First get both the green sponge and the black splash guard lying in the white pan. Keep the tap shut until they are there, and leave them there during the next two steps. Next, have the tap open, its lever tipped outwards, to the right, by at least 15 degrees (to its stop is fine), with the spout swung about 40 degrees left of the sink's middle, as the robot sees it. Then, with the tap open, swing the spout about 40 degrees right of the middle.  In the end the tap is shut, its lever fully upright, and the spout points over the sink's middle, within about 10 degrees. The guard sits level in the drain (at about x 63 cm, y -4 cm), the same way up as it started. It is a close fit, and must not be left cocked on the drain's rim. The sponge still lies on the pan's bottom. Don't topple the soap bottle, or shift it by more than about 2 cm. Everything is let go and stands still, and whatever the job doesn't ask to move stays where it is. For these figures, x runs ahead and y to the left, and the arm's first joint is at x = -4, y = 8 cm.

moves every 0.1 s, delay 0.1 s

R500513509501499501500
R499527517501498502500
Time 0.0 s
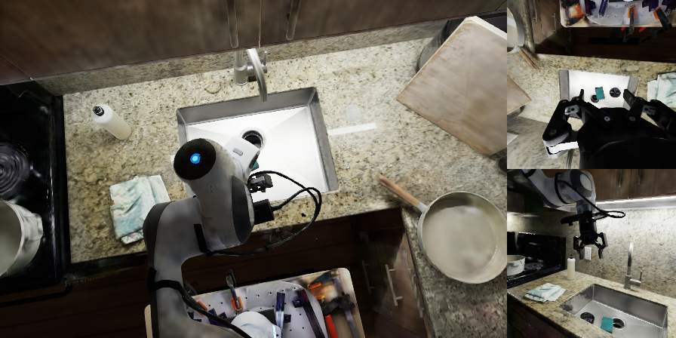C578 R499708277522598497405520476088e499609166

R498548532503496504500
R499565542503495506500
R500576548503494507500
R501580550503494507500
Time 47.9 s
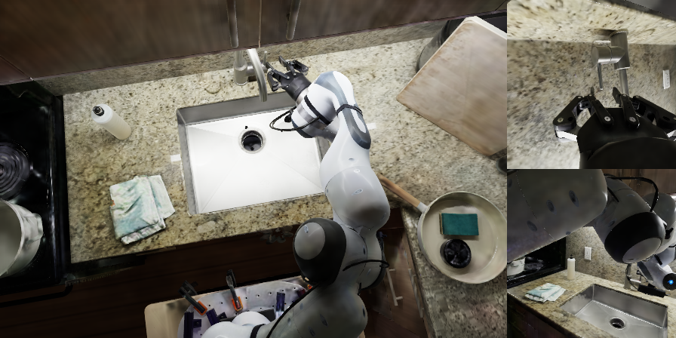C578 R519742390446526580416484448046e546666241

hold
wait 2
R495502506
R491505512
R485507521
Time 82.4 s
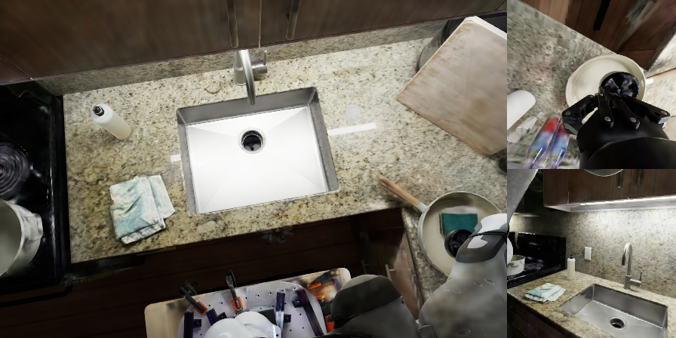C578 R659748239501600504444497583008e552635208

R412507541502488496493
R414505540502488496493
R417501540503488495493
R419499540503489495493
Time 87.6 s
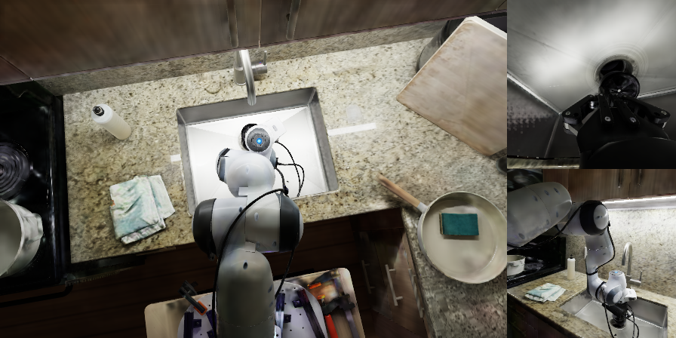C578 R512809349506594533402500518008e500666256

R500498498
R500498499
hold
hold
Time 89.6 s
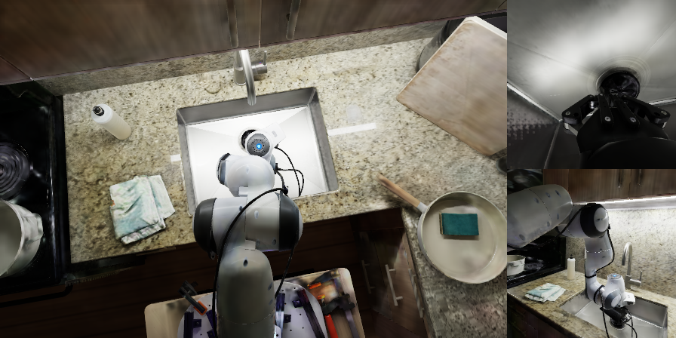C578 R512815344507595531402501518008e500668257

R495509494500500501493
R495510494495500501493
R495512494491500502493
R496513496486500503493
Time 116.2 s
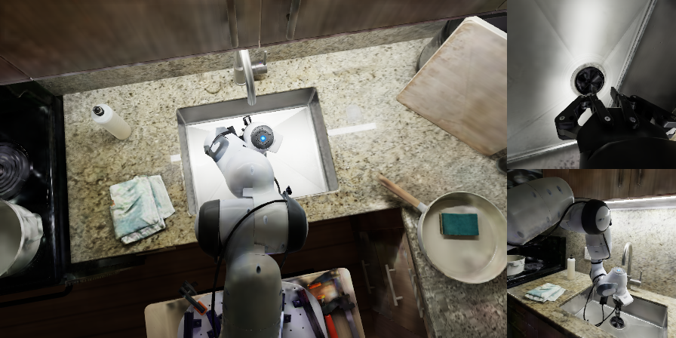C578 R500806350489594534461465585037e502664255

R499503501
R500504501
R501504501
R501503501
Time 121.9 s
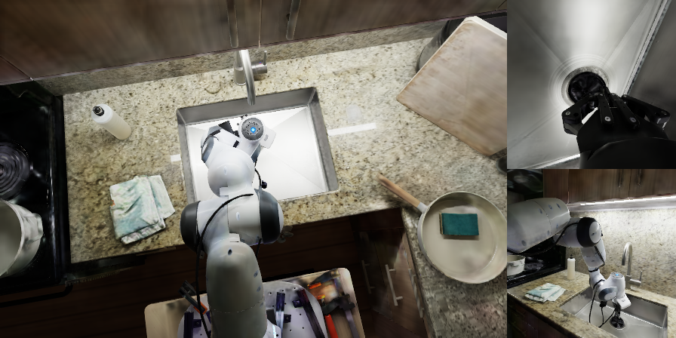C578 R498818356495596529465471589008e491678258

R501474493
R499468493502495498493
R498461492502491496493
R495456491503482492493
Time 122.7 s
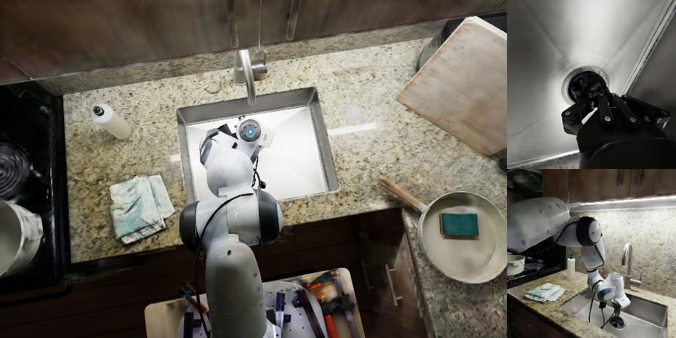C578 R498817356497595530455472585008e491678258

R502502501500505502492
R502501500
R502499500
R502498500
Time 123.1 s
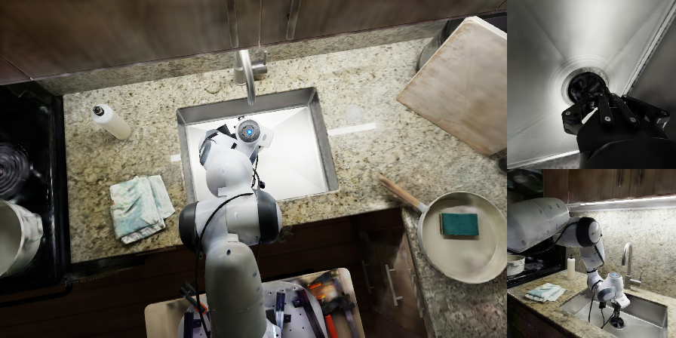C578 R497818356497595530455472585008e490678258

R502497500
R502497500
R502497500
R501497500
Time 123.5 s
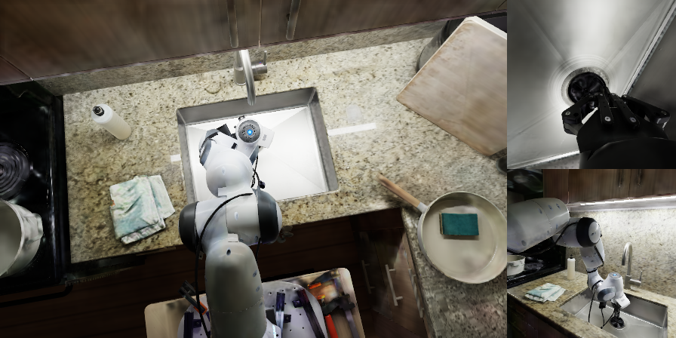C578 R498818356497595530457471585008e490678258

R501497500
R501497500
R501497500
R500497501500499500536
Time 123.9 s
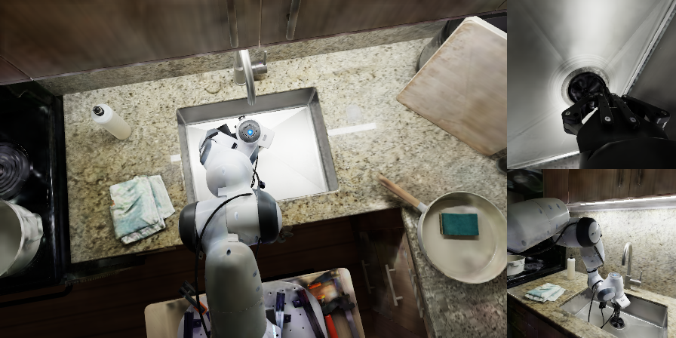C578 R498818356497595531457471586008e490678258

R499497502500499500536
R498496504500499500535
R497497504499499500526
R496500502499499500518
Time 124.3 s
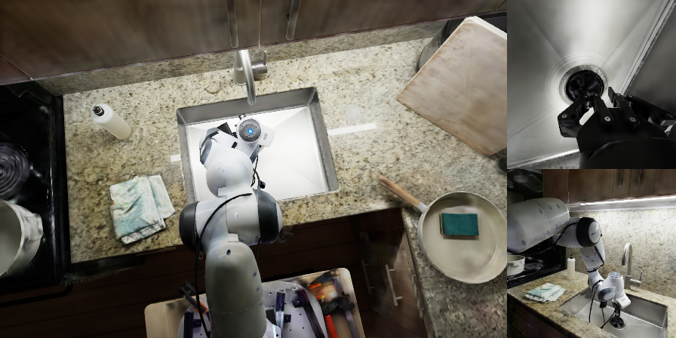C578 R498817357497595531457470585030e490678258

R495502500498499500509
R495506498
R495509497
R496512497
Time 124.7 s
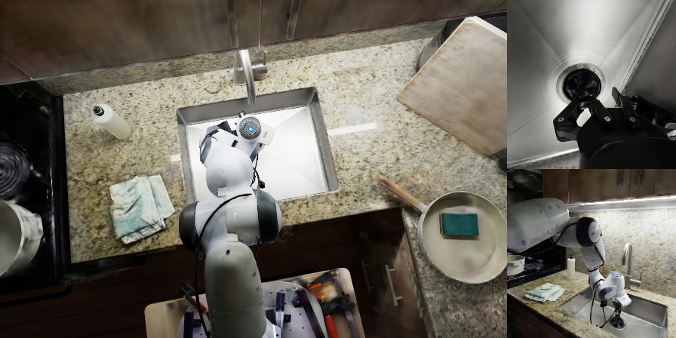C578 R498816358496595531457470585044e490678258

R497515497
R497518498
R497519499
R497520499
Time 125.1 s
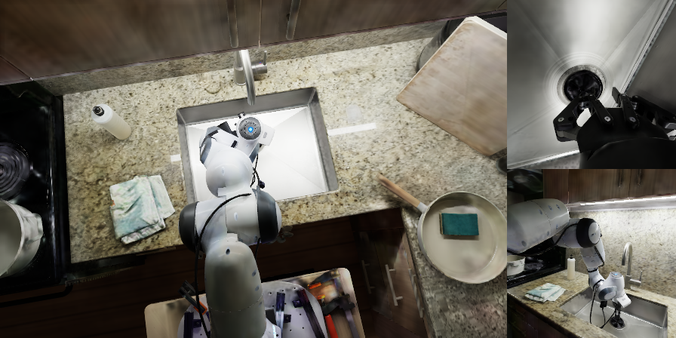C578 R498818358496595531457471585044e490679258

R497520500
R497521499
R497521500
R497520500
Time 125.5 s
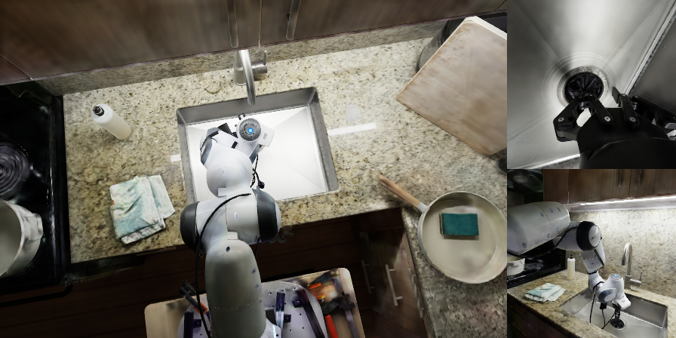C578 R498821358496595530457471585044e490682259

R497519501
R497522499
R500500500
R500500500
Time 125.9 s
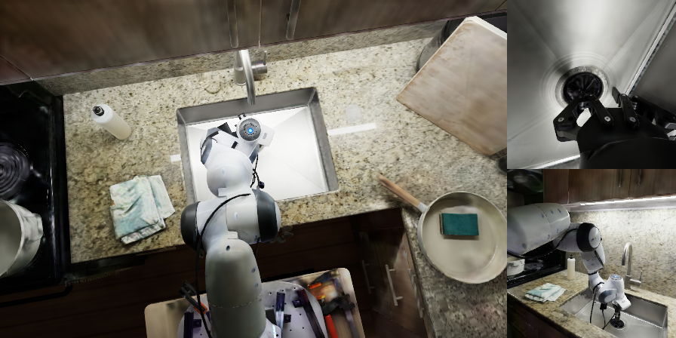C578 R498821359497595531457471585044e490683259

hold
R498502498
R497503496
R497503496
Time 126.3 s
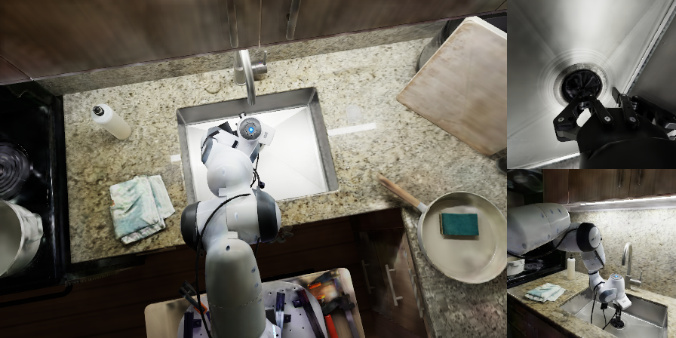C578 R498821359497595531457471585044e490683259

R497503497
R498502498
R499501498
R500501499
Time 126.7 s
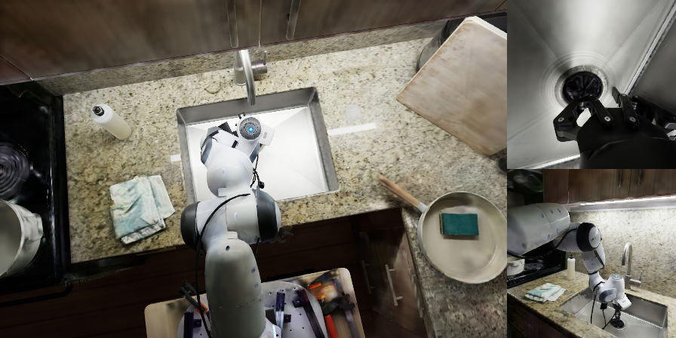C578 R498821359496595530456471585044e490683259

hold
hold
hold
hold
hold
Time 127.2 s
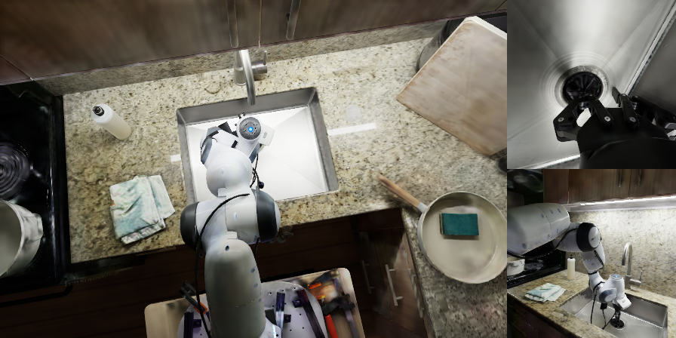C578 R498821359496595530457471585044e490682259

R500491496501500500540
R501481493501500500540
R502465485501500500540
R504450478501500500533
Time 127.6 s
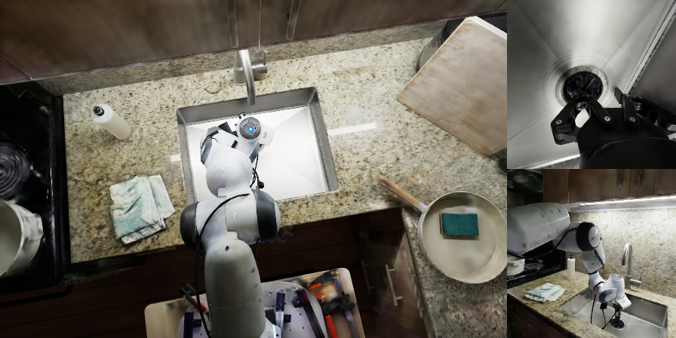C578 R498820358496595530457471586058e490681258

R508438464501500500525
R512431451500499500516
R515429440500498501508
R516429433500497501500
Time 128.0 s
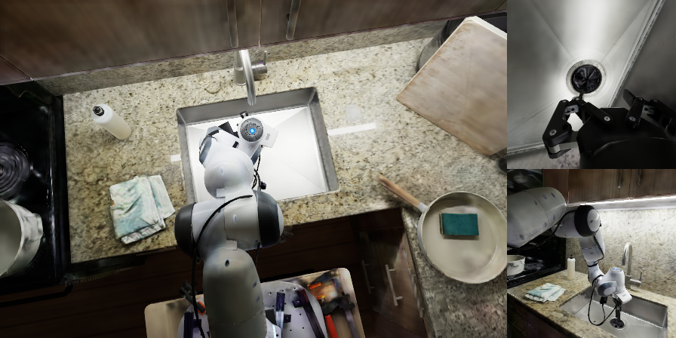C578 R502804351498595531459471586088e492664254

R517429430500497501500
R517428430500496500500
R516428430500496500500
R515428432501496500500
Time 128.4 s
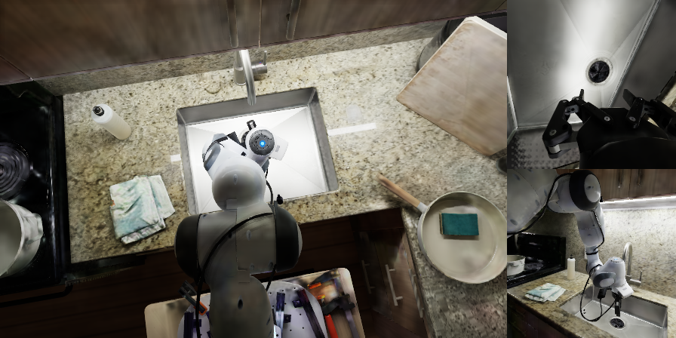C578 R508787335497595530459472587088e497643244

R512437441501496500500
R510446450502496500500
R505463465501496499500
R500477478501496500500
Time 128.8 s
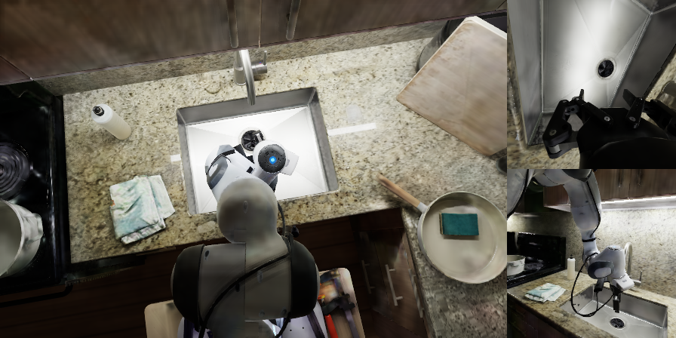C578 R513773321497595530460471587088e500629233

R498487488501496500500
R497492494501496500500
R498494497501496500500
R498494499501497500500
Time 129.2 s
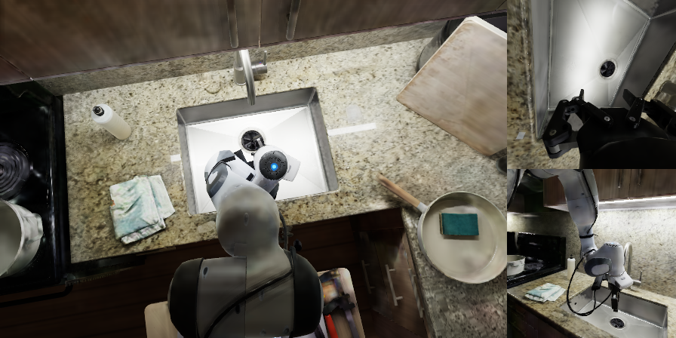C578 R512771318497595530459472587088e500626229

R499493500
R500494500
R500496500
hold
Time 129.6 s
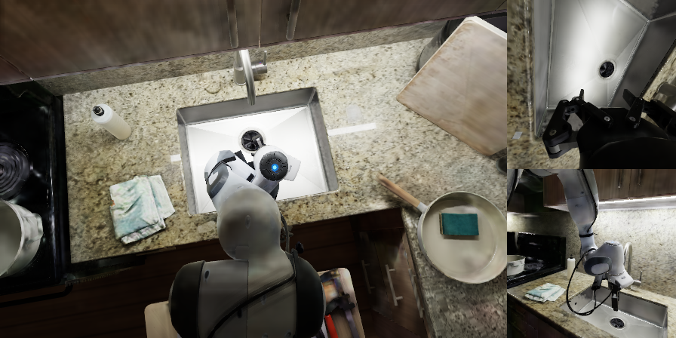C578 R512769318496595530457471586088e501625228

hold
hold
hold
hold
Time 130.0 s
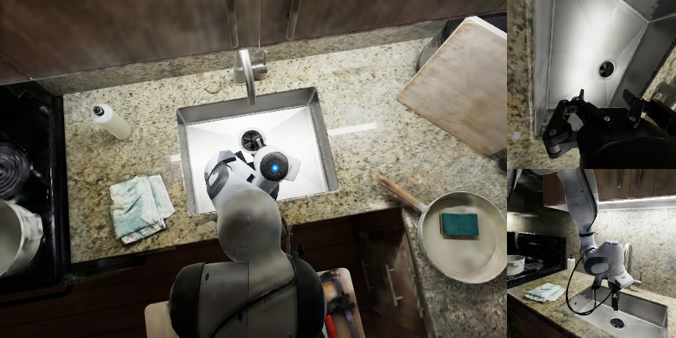C578 R512769318496595531457471585088e501625227

hold
hold
hold
hold
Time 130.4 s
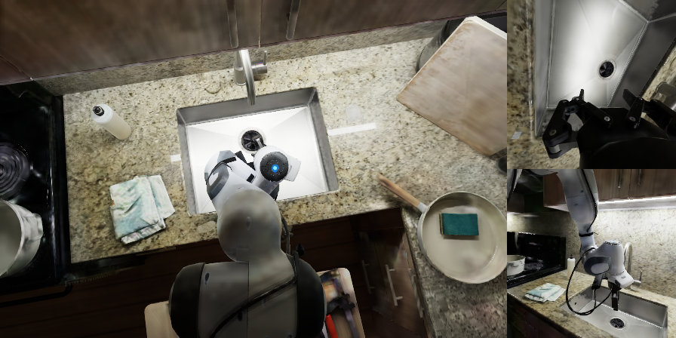C578 R512769318496595530457471585088e501625227

hold
hold
hold
hold
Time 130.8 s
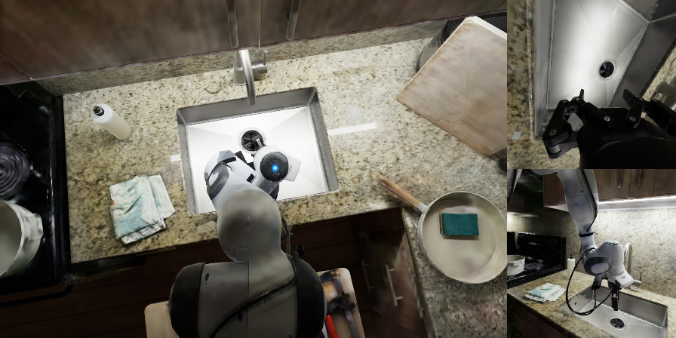C578 R512769318496595530457471585088e501625227

hold
hold
hold
hold
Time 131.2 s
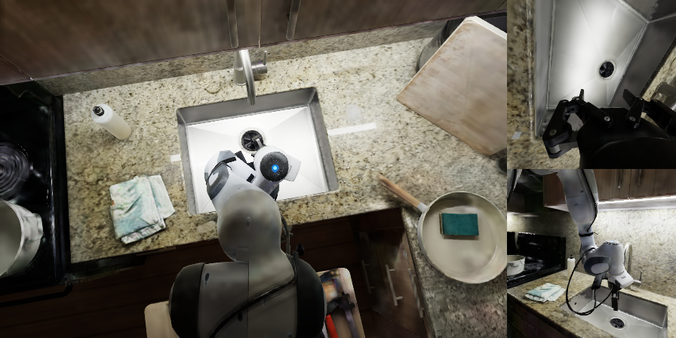C578 R512769318496595530457471585088e501625227

done
